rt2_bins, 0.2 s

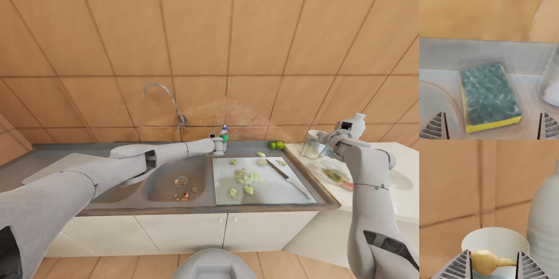R 650 -666 255, 80 -54 -28, -56 -83 1, 51. L 741 14 54, 73 6 -68, 9 -100 0, 99. Base. Camera 51 25 611, 84 0 -54, 0 -100 0

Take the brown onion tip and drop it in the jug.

0 132 123 124 128 130 127 155 129 129 128 128 128 128 52 128 128 128
